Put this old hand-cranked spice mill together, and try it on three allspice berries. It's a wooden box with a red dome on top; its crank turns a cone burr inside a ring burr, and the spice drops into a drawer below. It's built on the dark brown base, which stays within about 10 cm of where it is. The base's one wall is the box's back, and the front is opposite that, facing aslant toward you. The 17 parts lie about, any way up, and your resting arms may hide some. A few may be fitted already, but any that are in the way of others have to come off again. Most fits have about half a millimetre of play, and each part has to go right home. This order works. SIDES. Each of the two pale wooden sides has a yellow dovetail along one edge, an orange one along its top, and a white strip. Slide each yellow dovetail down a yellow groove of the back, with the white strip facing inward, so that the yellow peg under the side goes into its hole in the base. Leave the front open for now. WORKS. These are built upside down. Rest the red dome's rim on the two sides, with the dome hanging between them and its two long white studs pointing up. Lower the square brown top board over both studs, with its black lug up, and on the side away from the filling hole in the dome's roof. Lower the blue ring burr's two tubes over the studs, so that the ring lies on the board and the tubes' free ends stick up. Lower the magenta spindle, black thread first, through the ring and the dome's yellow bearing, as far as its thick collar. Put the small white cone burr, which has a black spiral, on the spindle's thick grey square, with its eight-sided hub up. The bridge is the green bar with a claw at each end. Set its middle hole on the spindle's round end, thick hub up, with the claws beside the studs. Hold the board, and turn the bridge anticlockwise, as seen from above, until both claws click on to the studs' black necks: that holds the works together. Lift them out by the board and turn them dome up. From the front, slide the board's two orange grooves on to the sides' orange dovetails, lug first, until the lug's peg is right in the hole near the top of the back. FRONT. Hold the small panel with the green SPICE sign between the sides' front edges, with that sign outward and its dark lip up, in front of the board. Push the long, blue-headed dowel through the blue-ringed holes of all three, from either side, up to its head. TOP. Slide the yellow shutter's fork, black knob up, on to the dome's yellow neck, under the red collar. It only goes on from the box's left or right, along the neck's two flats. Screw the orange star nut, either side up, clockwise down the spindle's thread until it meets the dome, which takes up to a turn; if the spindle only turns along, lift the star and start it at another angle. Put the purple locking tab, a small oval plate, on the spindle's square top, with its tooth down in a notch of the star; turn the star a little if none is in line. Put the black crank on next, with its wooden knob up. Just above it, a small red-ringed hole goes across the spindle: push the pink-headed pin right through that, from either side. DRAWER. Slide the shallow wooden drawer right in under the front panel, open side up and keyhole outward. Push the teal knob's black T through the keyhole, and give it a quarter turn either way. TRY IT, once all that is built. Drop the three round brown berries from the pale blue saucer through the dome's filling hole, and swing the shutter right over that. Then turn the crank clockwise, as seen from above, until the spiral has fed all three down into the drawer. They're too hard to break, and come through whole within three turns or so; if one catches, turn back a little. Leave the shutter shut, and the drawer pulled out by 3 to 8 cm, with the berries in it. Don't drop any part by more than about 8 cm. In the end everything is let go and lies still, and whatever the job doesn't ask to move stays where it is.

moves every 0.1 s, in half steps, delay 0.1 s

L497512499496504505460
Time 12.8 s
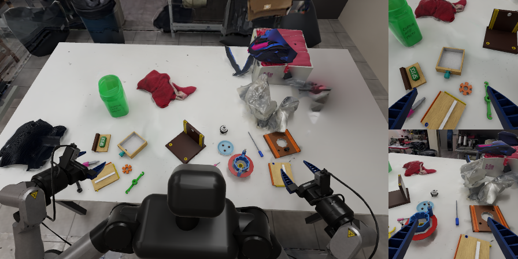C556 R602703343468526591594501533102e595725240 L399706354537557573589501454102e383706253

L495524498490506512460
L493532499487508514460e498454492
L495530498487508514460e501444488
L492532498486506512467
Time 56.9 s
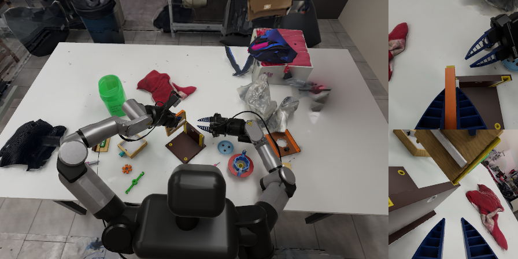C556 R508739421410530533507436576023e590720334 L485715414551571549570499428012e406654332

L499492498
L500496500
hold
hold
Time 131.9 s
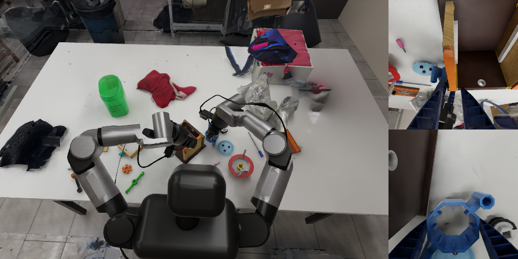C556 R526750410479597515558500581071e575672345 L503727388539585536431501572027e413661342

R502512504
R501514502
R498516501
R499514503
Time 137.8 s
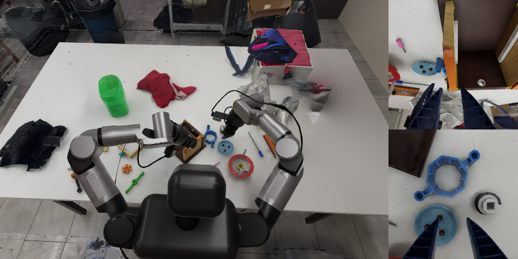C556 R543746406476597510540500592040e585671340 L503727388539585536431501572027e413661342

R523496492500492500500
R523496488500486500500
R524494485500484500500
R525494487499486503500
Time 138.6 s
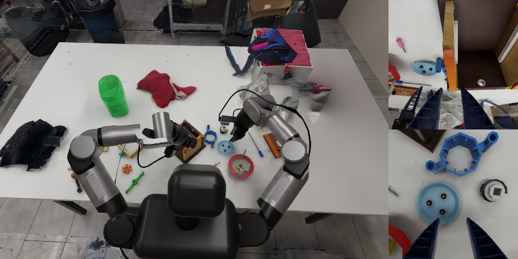C556 R551745402474596505521501598040e589670337 L503727388539585536431501572027e413661342

R519498481501464502500
R517498480499464503500
R517498480498464501500
R517498480500464500500
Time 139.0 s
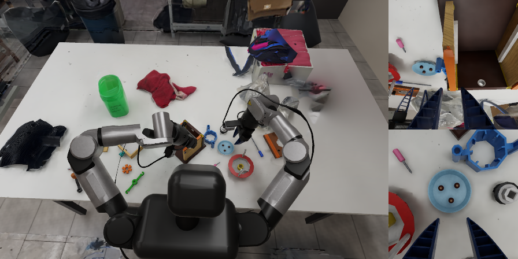C556 R556745397474596498493500600040e590671337 L503727388539585536431501572027e413661342

R515500481501464502500
R517500480501464502500
R517500482498466501500e494488501
R510498490498480501500e491484500
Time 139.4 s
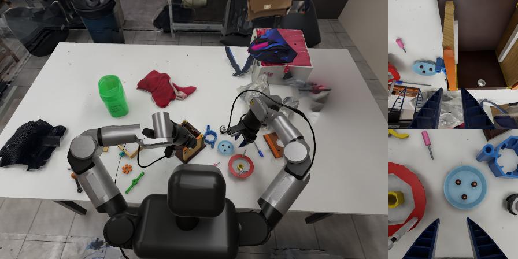C556 R559745393475596491466500594040e591672336 L503727388539585536431501572027e413661342

R514496493501482497500
R511498487502474499500
R511498487500476500500
R510498488500478500500
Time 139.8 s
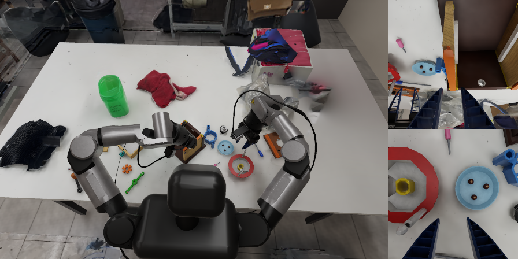C556 R562745390477596486448501586040e590670336 L503727388539585536431501572027e413661342

R509498491501480502500
R508498489501480502500
R509498491500484500500
R506498490500484500500
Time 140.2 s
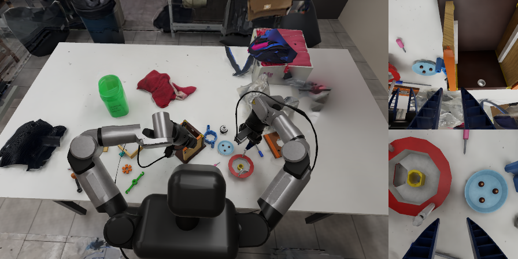C556 R565746388479596483436500577040e590670336 L503727388539585536431501572027e413661342

R505498493500486500500
R503496494498486501500
R505496493500486500500
R508498494501488497500
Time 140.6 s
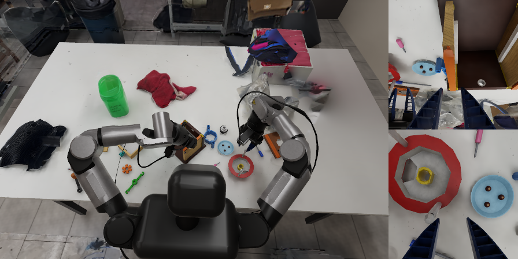C556 R566746386480596480428500570040e589668336 L503727388539585536431501572027e413661342

R504498495500490500500
R504498495500488500500
R506496494500486500500
R505496493500486500500
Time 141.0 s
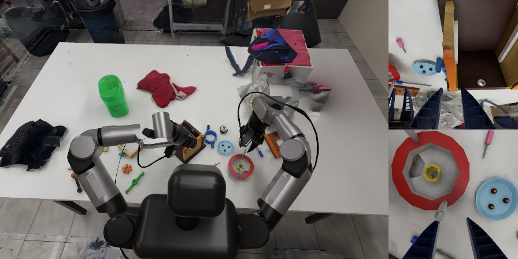C556 R567746385483596479423500564040e589667336 L503727388539585536431501572027e413661342

R505498493500488500500
R503498494500488500500
R505498493500488500500
R502496495500492500500
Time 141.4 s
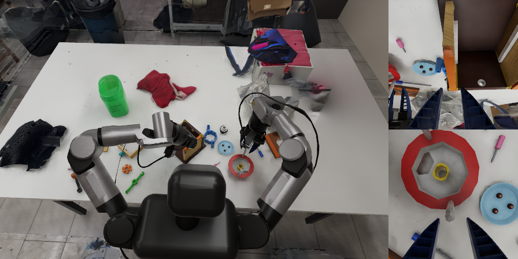C556 R568746383485596477417500556040e589666336 L503727388539585536431501572027e413661342

hold
hold
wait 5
R497502495
R492502489
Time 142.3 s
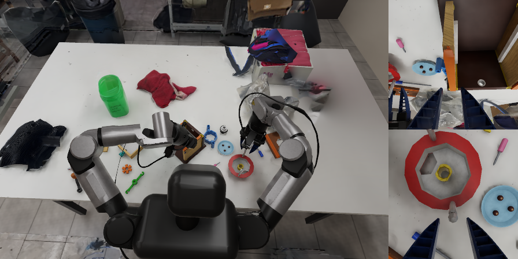C556 R569745383485596477416500554040e589665335 L503727388539585536431501572027e413661342

R492502489
R493502490e519510492
R495502491e519514492
R490502490
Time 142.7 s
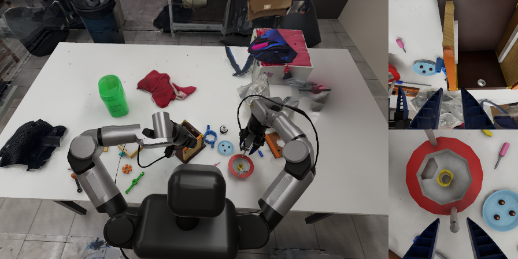C556 R567746380486596477416501554040e591666334 L503727388539585536431501572027e413661342

R493502490
R494502494
R495500496
R496502497
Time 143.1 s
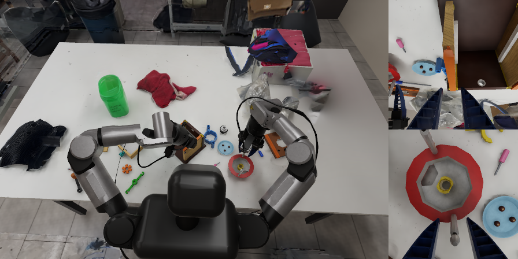C556 R566746378485596476416501554040e593666333 L503727388539585536431501572027e413661342

R496506497
R496508497
R498508496
R498508496
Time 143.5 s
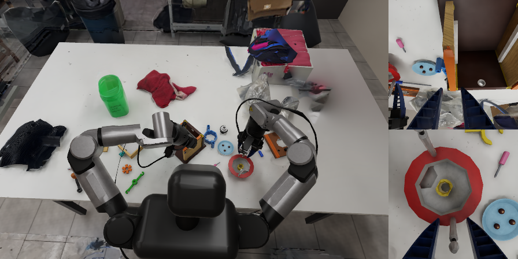C556 R565747377485596477416500554040e593666332 L503727388539585536431501572027e413661342

R498510496
R498510496
R501508497
R502506499
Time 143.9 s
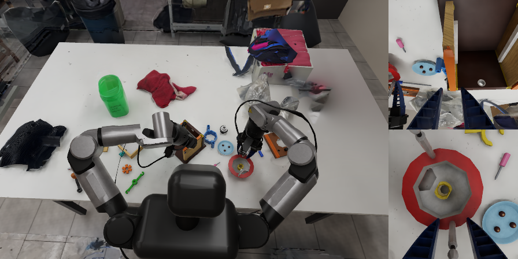C556 R564748377485596477416500554040e594666332 L503727388539585536431501572027e413661342

R502504499
R503502501500502500460
R503502501500502500460
R503502501500500500475
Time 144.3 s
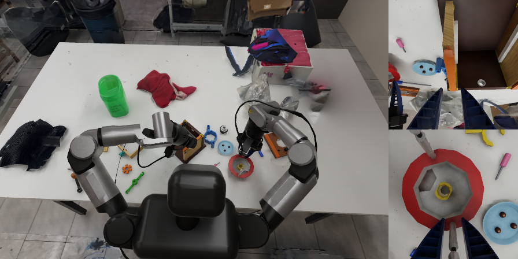C556 R564748376485596477416500554017e594666332 L503727388539585536431501572027e413661342

R500502500500500500491
R500502500500500500491
R501502502500500500491
hold
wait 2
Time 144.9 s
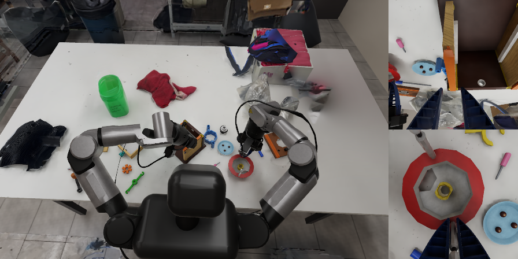C556 R565748376485596477416500554010e594666331 L503727388539585536431501572027e413661341

hold
R498490501500502500491 L495500503499496498500
R494478501501504502491 L489498506499494494500
R492470502504506503491 L488498507497492490500
R488466504504506503491 L486500507497490490500
R483468502503508505491 L488498507497490490500
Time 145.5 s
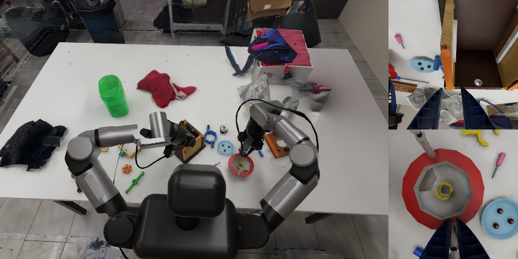C556 R564745377484596478418499558010e595665330 L501726389541583537428505569027e411662341

R477470503506512506491 L486498507498490492500
R478472505506516508491e518500483 L486500507498490492500
R478472505506514508491e517502484 L487500505496492493500
R479478502505514509491 L487500505495492491500
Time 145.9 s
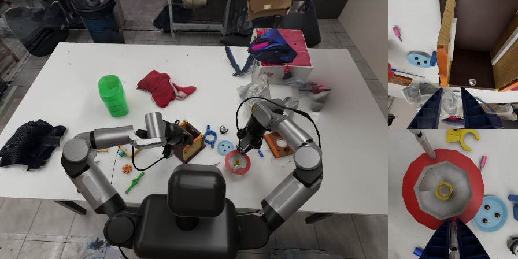C556 R560740377478596483425494565010e597664328 L499725391543581539424510564027e407662339

R476478501505516509491 L488498507497490490500
R474476502505518509491 L485498506497490490500
R477476503504514507491 L487500505498492492500
R475478504504514507491 L488500507495490491500
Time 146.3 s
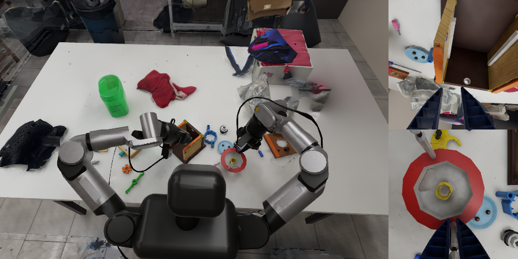C556 R557736378471595488434489574010e599663325 L497725392546579540421517558027e404663337

R473476505504516507491 L488500507495490491500
R472476503504518507491 L483498507495490491500
R477478503504516507491 L487500505495492491500
R477478503504514507491 L487500505495492491500
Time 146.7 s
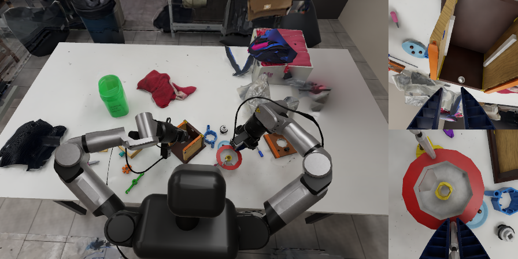C556 R553733379466594493444486581010e600662323 L494724393548578541418522553027e402664336

R473478505502516508491 L487500505495492491500
R471478504502518508491 L485498506496490488500
R477480503501516506491 L488500504495492491500
R476480501501514506491e508506494 L487502505496492493500
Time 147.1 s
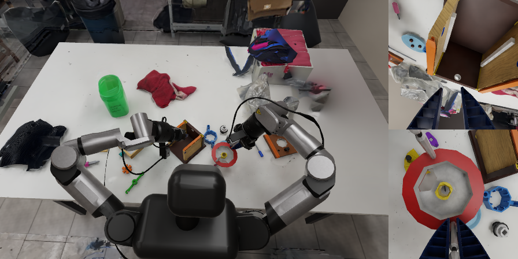C556 R548730379461592499457482588010e602661320 L492723394551575542417530547027e398666333

R472480503501518506491e509508495 L486500507495490491500
R470482503501520506491 L484498508494490489500
R476484501501514506491 L487500505495492491500
R477482503500514504491 L488498507495492491500
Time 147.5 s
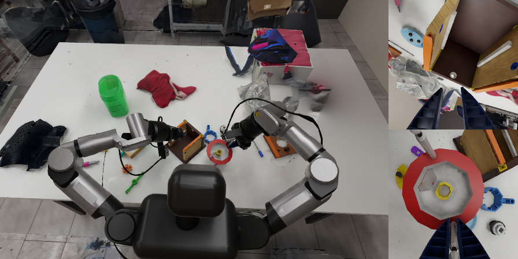C556 R543727380458591505470481594010e603662319 L490723396553573542417537541027e396667331

R473480505498518505491 L486498507494492489500
R471480504498518505491 L484498508496490488500
R476486501500514504491 L486498507498492492500
R475486500500514504491e503506501 L488500504496494493500
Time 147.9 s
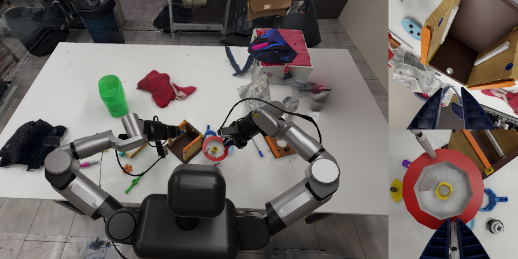C556 R538724381456589509483482597010e603661319 L487722397556570544417544535027e393668329

R474484502497518504491e502508504 L487500505494492489500
R470482503498520505491 L483498507493490488500
R478488501499514503491 L487500505495492491500
R478488501499512503491 L488500507495492491500
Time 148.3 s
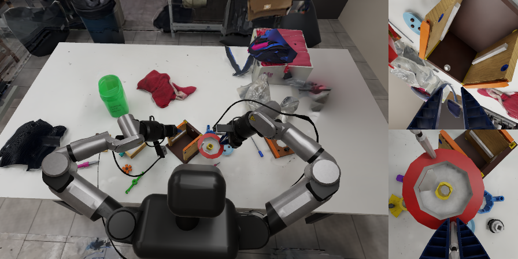C556 R534722382455588513497483599010e603661319 L485722398558568544419550530027e391669328

R473484505497518504491 L486498507494492489500
R470484503497520504491 L484498508492490489500
R478488501499514503491e498506508 L486498507496492493500
R478490501497512504491e497510511 L488498507495494491500
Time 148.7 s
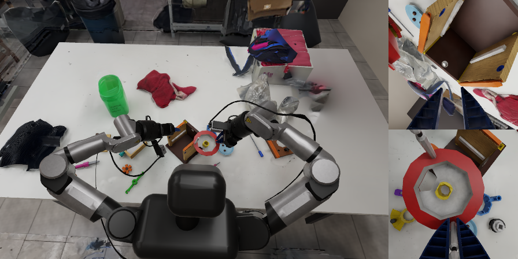C556 R529720383455587518512486598010e601660320 L483721399560566545421557523027e389670326

R471488502496518505491 L486498507494492489500
R468486503497520504491 L482496509493490488500
R476486501499512503491 L488496507495494491500
R478490501498512501491 L486498507495494491500
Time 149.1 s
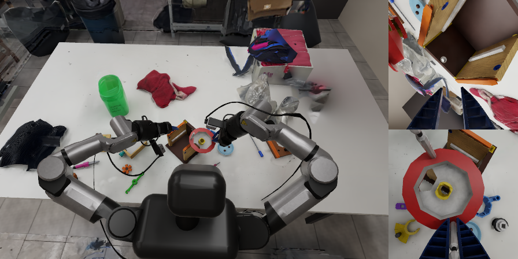C556 R525718383455587521525489596010e600660321 L480721400563563545424563517027e388670324

R474490502496520500491e487504518 L487496509494492489500
R468486503496520502491e484504522 L483496511494490489500
R475490500497510504491 L488496507496494493500
R478492501496512502491 L488496507495494491500
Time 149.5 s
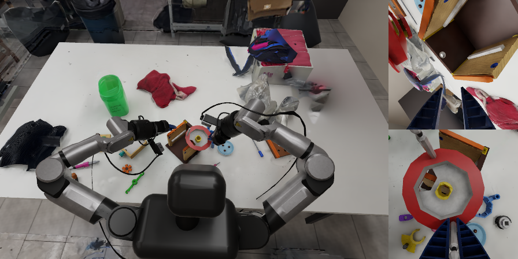C556 R520716384458587524538492592010e598660324 L478720402565561546428568511027e386671322

R474490502496520500491 L484494508493492488500
R468486503496522500491 L481496510493490488500
R479490502498512501491e486504516 L487496509496494493500
R480492501497512499491e483506520 L489496508495494491500
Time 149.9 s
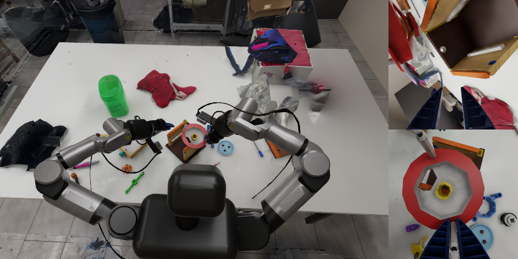C556 R516715384460588527550496587010e594658327 L475720403567558547433574505027e385672321

R473494501493520499491 L486496507493492488500
R467490502493520499491 L481498510493490488500
R480490504497510499491 L488498507496494493500
R481494503497512499491 L488496507495494491500
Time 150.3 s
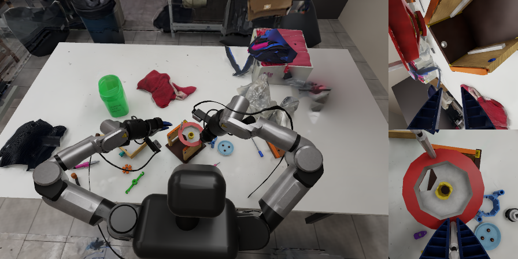C556 R511714385464589527561500580010e589658331 L473719404569555547438578498027e384673320

R477494503495522498491 L484494508493494488500
R470492503495522496491e459498526 L481496510493492488500
R481494503498510496491e475504520 L488498507496494493500
R479496500496508500491 L489496506496494493500
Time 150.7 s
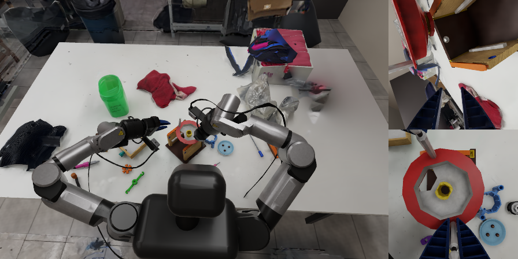C556 R507714386470591529571501570010e583657334 L471719405571552548444583493027e383674318

R480496501494516497491 L487494509494494489500
R478496501495516496491 L485496510494494489500
R478494501496514497491 L486498507494494492500
R487496500496508497491 L491498505497496495500
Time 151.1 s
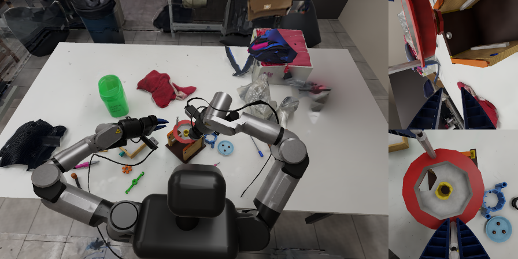C556 R504714386475593528578502562010e577656336 L469718407572549548450586488027e383675318

R487496500498506496491 L491498505497496495500
R487498500498510496491 L489498506496496493500
R485498501496510497491 L488498507497496495500
R488498502496510497491e473502510 L489498506495496496500
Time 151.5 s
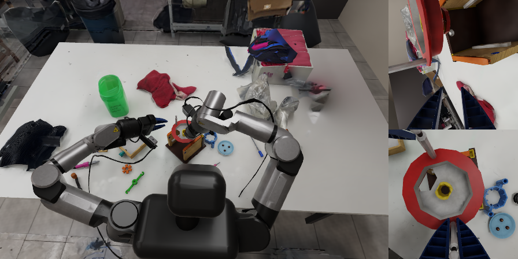C556 R501714386478594527582502557010e573655338 L468717408573547549454587485027e382675317

R489496501498508496491 L490498503497498495500
R487496500498506496491 L491498505497498495500
R487496500498506496491 L491500505495496496500
R491496500499504498491 L495498503
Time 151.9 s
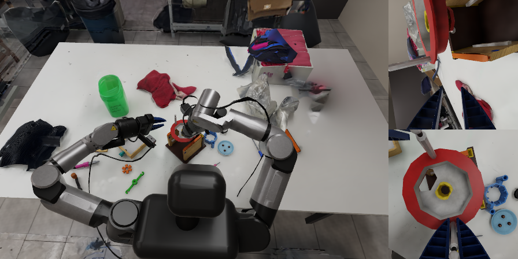C556 R499714386483595527586501551010e568655339 L466717408574546549457588482027e382676317

R493500499499504498491 L494498501498498496500
R493502499497506499491 L492498502497496495500
R490502498497506499491 L491500505497496495500
R493502499498506496491 L491498505497498495500
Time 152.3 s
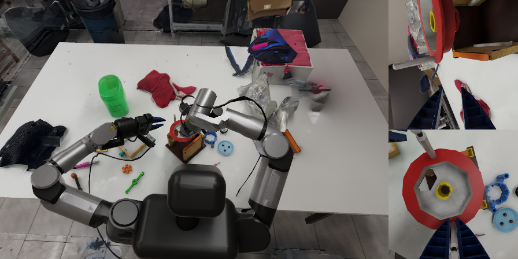C556 R498715387484595526588501548010e565654340 L466717409575545549460589480027e382676317

R493502499498504496491 L489498506497498495500
R491502500499504498491 L491498505495496496500
R491502500499506498491 L493498504495496496500
R493502499499506498491 L493498504497498495500
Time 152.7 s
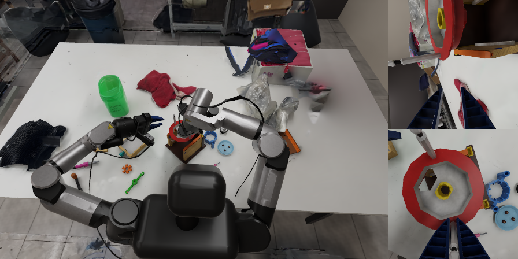C556 R497716387487596525590500544010e562654341 L464716409575543549464590476027e381677316

R495498498 L494500501
R497496499 L496502500
R497496499
hold
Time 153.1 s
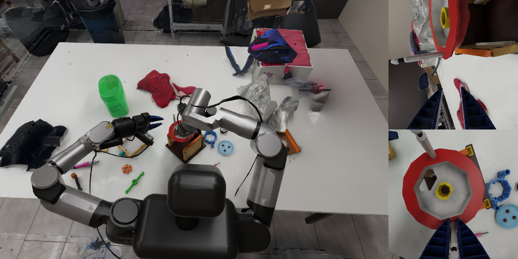C556 R496716387488596525591500542010e561654341 L464716410576542549465591475027e381677316

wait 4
R502500499
R502502499
R502504499
R503508501
R503510501
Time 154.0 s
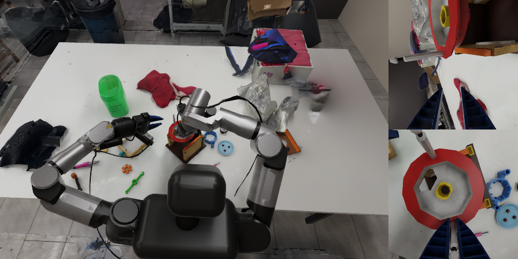C556 R496716386488596525590500543010e561654341 L463716410576542549465591475027e381677316

R503512501
R501508502
R502508504
R502510504
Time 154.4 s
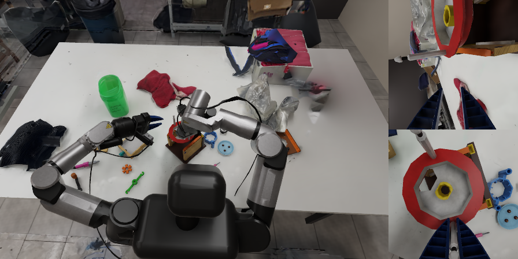C556 R496717386488596525590500543010e561655341 L463716410576542549465591475027e381677316

R503514501
R503512501
R503508501
R501508502
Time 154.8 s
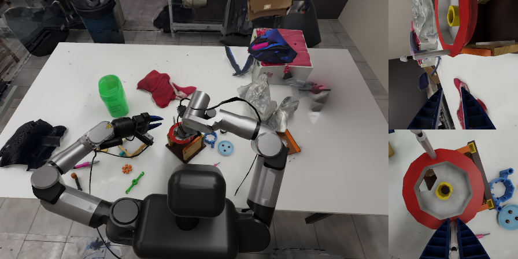C556 R496719386488596525590500543010e561655341 L463716410576542549465591475027e381677316

R501510502
R504512503
R504512503
R503508501
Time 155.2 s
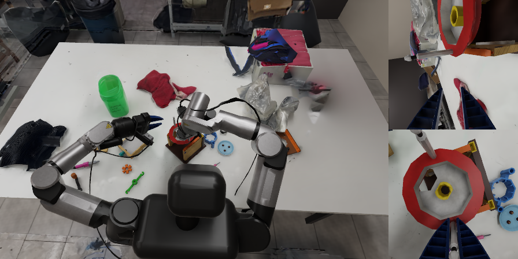C556 R496720386488596525590500543010e562656341 L463716410576542549465591475027e381677316

R501508502
R501510502
R501512502
R503512501
